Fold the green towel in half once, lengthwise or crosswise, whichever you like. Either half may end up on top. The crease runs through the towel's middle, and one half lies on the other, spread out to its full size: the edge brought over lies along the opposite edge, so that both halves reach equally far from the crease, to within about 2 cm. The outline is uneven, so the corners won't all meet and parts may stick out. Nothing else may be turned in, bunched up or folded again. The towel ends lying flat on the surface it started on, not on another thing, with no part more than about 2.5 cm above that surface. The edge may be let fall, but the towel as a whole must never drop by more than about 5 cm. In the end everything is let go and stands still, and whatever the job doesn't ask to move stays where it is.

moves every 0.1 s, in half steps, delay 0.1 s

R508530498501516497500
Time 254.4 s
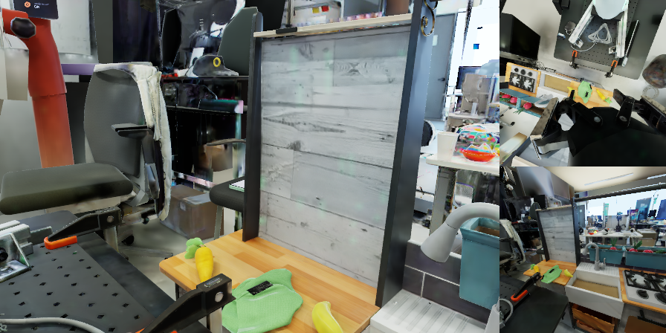C515 R475480371502596472414516548085e408380297

R515558495503530496500
R529606490505554493488
R539642488509572491488
R540664487511582490483
R540672487511588490492
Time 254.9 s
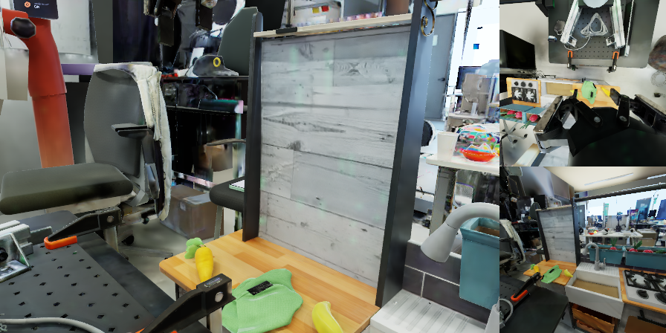C515 R480496370499597475433518572073e414381301

R536672491510590488485
R534670492512590488493
R531668496512590488486
R529668495512592488493
R527668496510592488487
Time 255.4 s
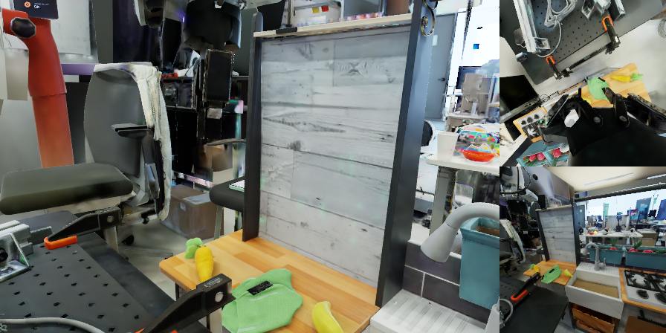C515 R487527368495598483483516597050e430386312

R527670496510592488492
R523672498510590488487
R523674498510590488492
R520676499510590488495
R519676502509590487500
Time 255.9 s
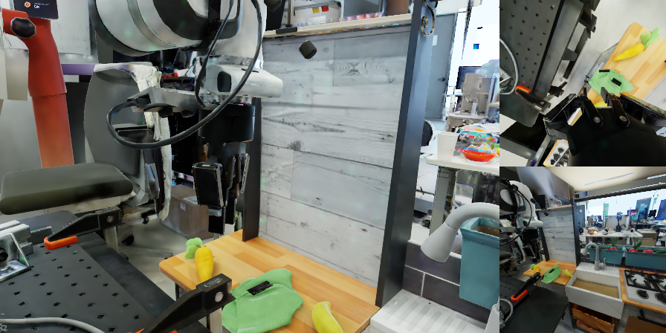C515 R491555366494599492533510594035e445397323

R516662506507582488500
R518650509505574488500
R516616510505558491500
R518590509505546491500
R518552509503530492500
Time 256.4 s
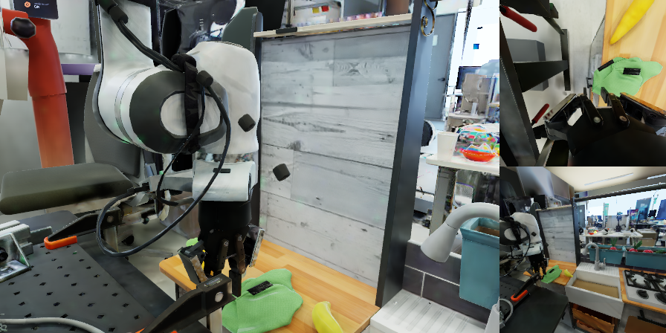C515 R492583365498600498574503568035e457415336

R514526511502518495500
R510508511501510497500
R509498509501506497500
R507496505
R504498505
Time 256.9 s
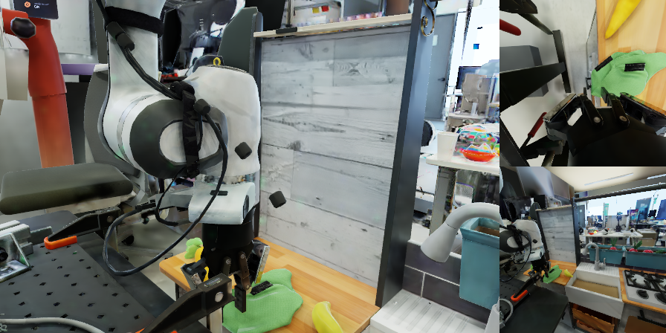C515 R493587366499600499578502563035e459420339

R504498503
hold
hold
hold
hold
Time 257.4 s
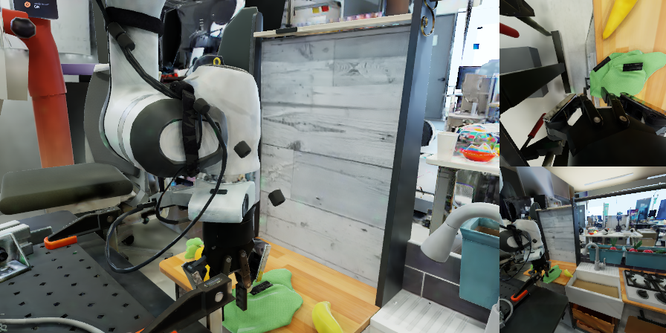C515 R494587367499600499579501562035e459420339

hold
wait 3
R497504504
R496510506
R496514511
R495518513
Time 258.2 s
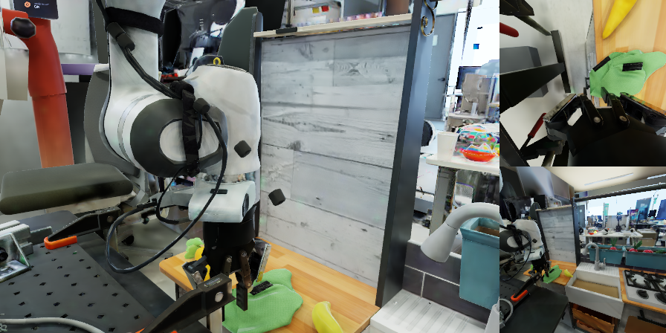C515 R494587367500600499579501562035e459421340

R498522514
R498524514
R499520512
R502522508
R502524504
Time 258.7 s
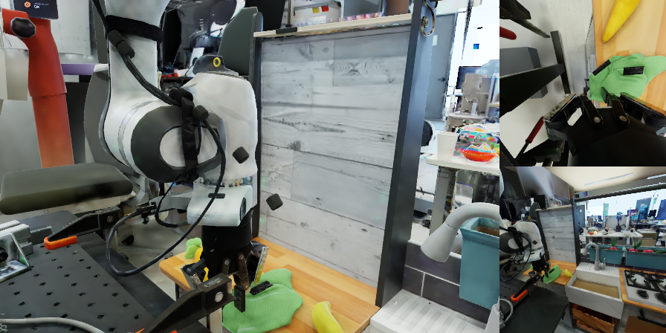C515 R493589369500600499579501562035e459423341

R502522504
R501522502
R502522504
R502520504
R502520504
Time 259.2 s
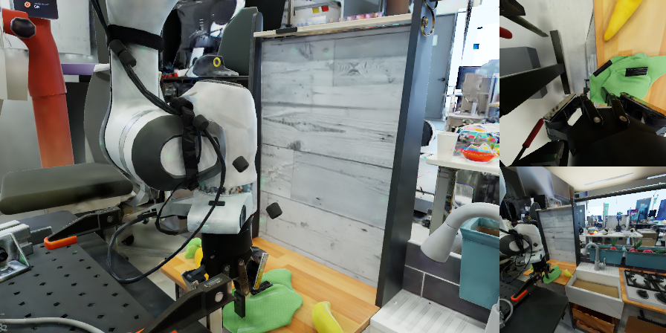C515 R493592369500600498579501562035e459425342

R502520504
R502522504
R502518504500498500466
R499516503500498500466
R498514501501498502469
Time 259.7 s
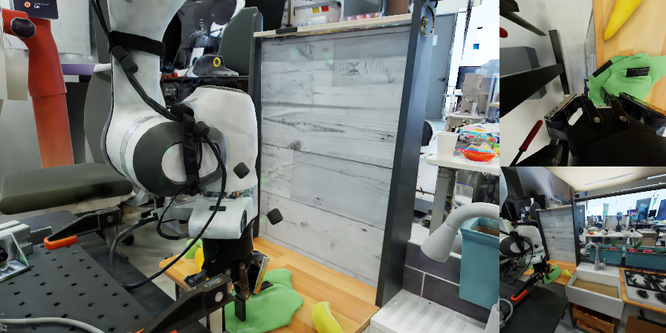C515 R494593369501600499579500562022e460426343

R494516496499498503478
R494516496499498503487
R494516496499498503492
R495514498501498502492
R500500500500500500492
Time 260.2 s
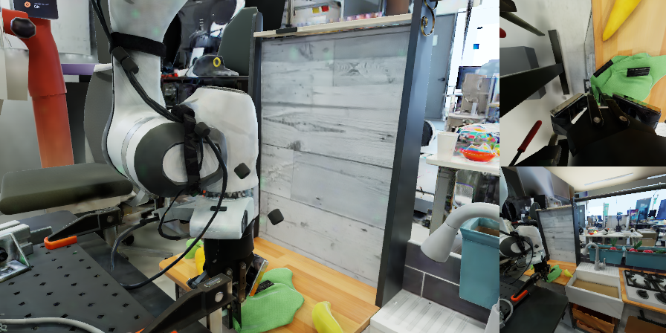C515 R494593369501600499579500562009e460426343

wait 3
R501478502
R502454504501498502492
R506420513503494505492
R509386518504488509492
R512366530507480514492
R513358536510474520492
R519368544512466521492
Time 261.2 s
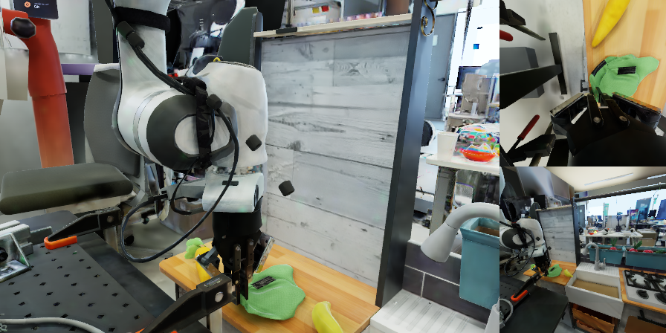C515 R497581376498600502575500567009e459419338

R525384548512462521492
R534410557512456516492
R540432565511452513492
R544460572507450505492
R547482577505448502492
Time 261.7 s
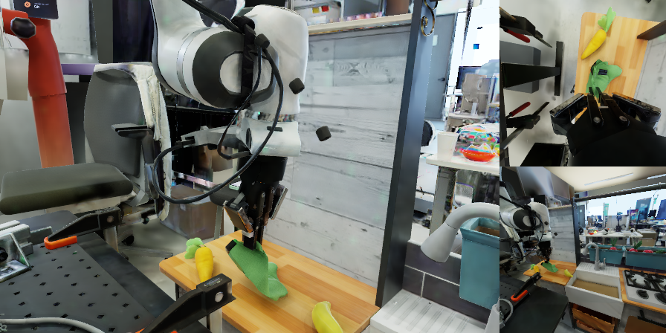C515 R503566387488599508556500583009e460413330

R547512579502450495492
R547536579498452492492
R547562573494454487492
R548578566490456485492
R544586554488464484492
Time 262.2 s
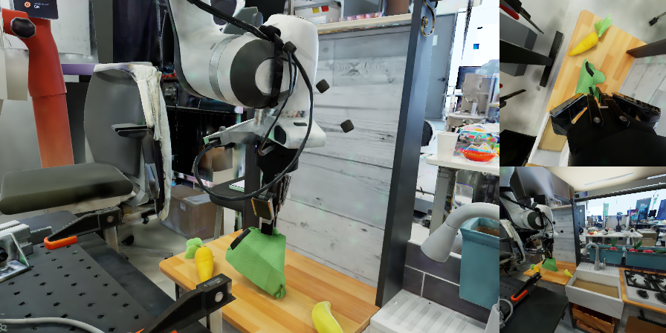C515 R509569400492599507534496594009e463420334

R543586543489470486492
R539574530491478486492
R536560520493484490492
R532536511496488491492
R530514507497492495492
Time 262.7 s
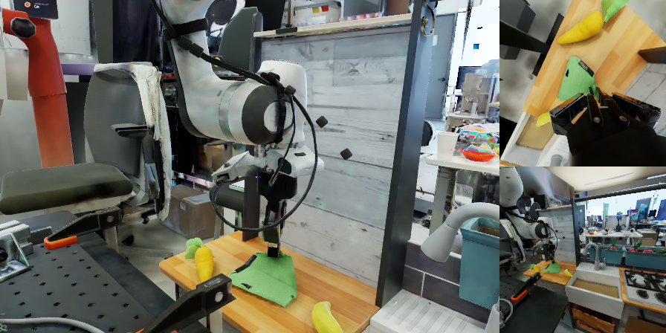C515 R511584407497600501520499598009e463434343

R526498503497494495492
R523490502498494496492
R520488499498494496492
R516490497498496496492
R511492495
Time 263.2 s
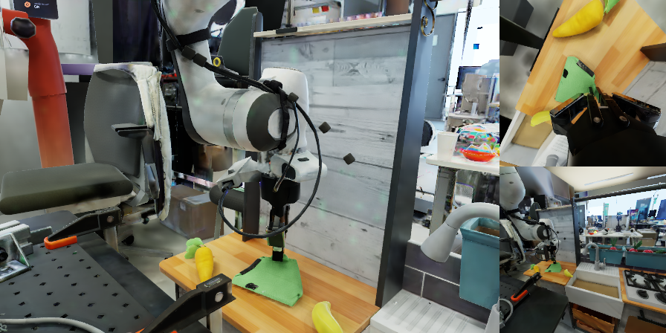C515 R514586409499600501518499598009e464437345

R506494495
R501494497
R499496498
R496496497
R496496497
R496496497
R496496497
R498496496
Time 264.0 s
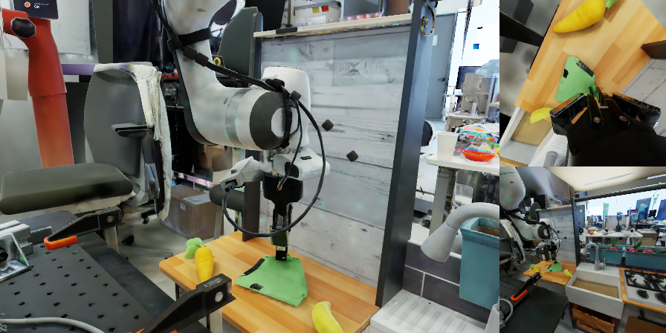C515 R515586408500600500517500599009e464437345

R499496498
R499496498
R499496498
hold
hold
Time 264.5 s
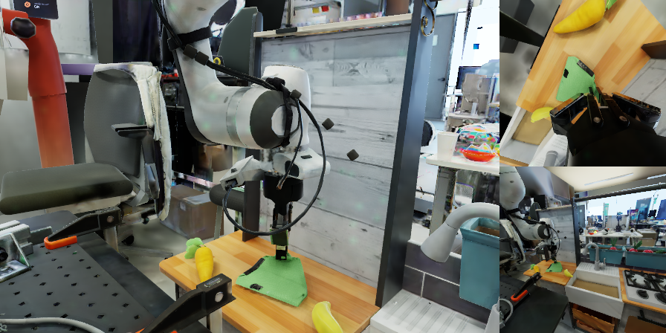C515 R515585408500600500517500599009e464436345

hold
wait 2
R497502499500500500520
R497504499500500500520
R497506499500500500519
R498506501500500500510
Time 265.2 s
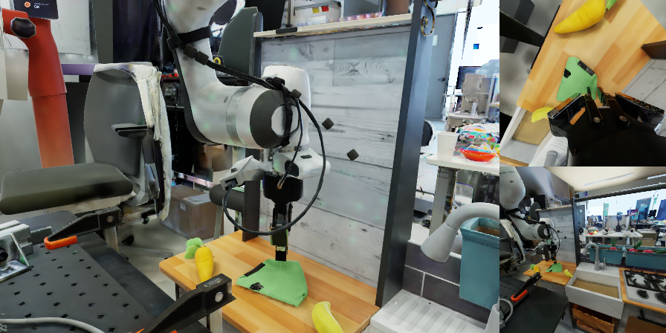C515 R515585408500600500517500599026e463436344

R497486499
R496466497
R487432486500500500540
R474404475500500500540
R458400458501500502540
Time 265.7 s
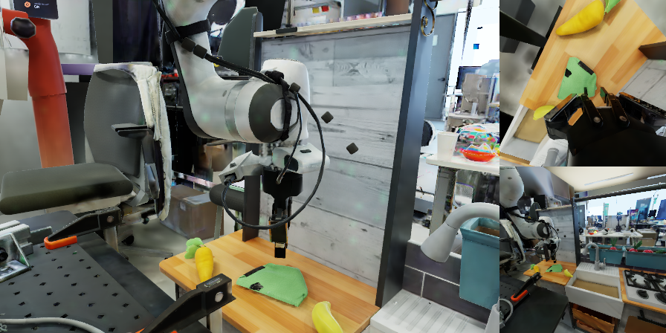C515 R514580407501600500516500599040e462431343

R444406445501500502540
R441434442501502502537
R445460447501502502529
R463480465503502501521
R481492485506502499513
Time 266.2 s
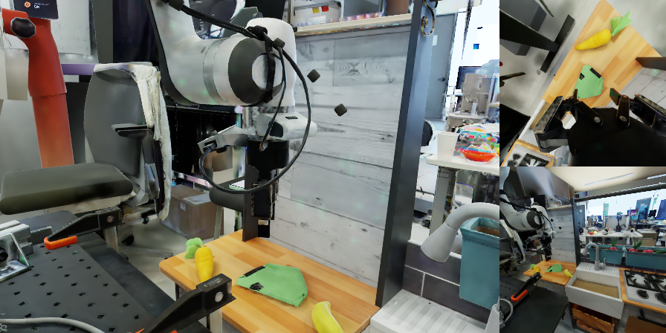C515 R506568399499600498515502599077e457418339

R495498498506504499500
R503500507507504497500
R507500510507504497500
R508500512507504497500
R506500508506502499500
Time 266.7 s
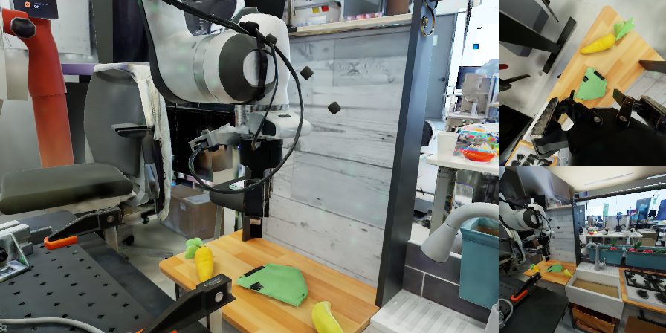C515 R505568397500600498516502599085e456416338

R503500507
R502502504
R500502504
R497502504
R497502504
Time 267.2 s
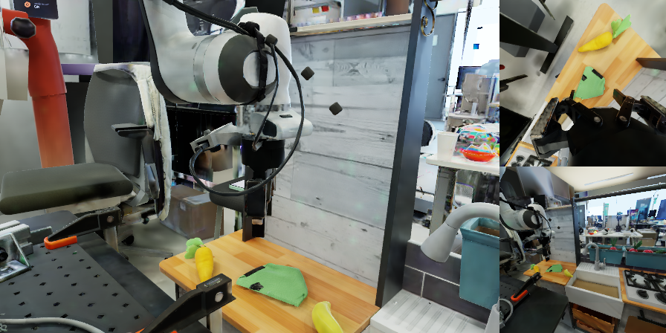C515 R505567398500600500517500598085e457416337

R499502503
hold
hold
hold
hold
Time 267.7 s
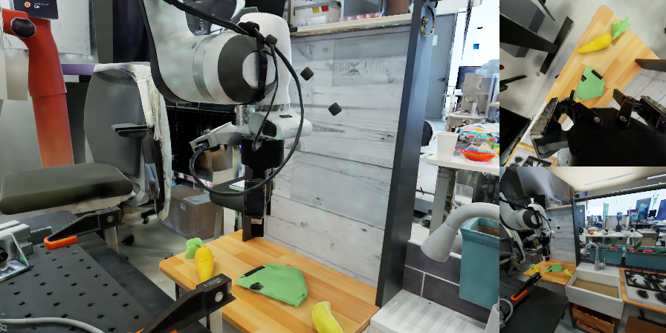C515 R505567398500600501517499599085e457416337

hold
hold
hold
hold
hold
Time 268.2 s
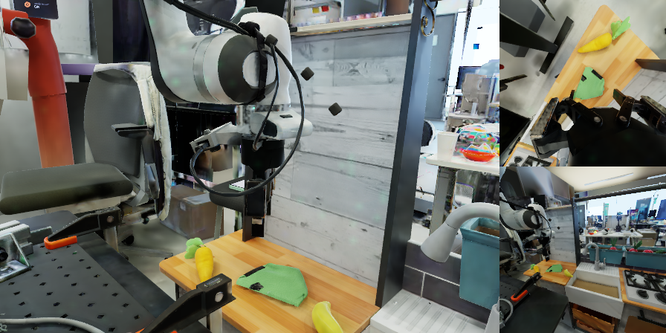C515 R505567398500600501516499599085e457416337

hold
hold
hold
hold
hold
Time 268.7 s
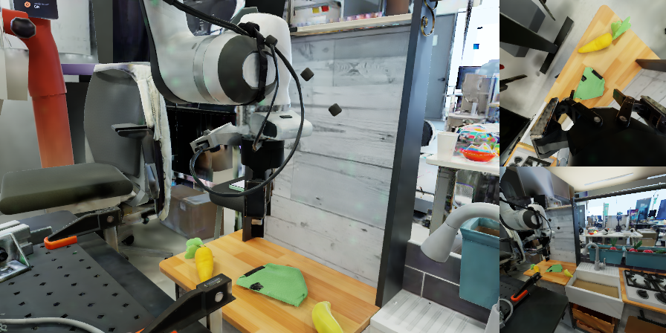C515 R505568398500600500516500599085e457416337

hold
hold
hold
hold
hold
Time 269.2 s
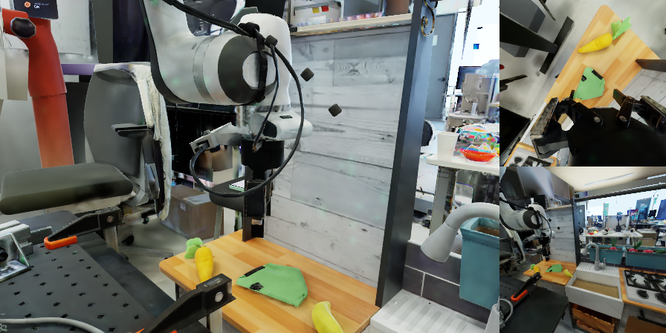C515 R505568398500600500516500599085e457416337

done
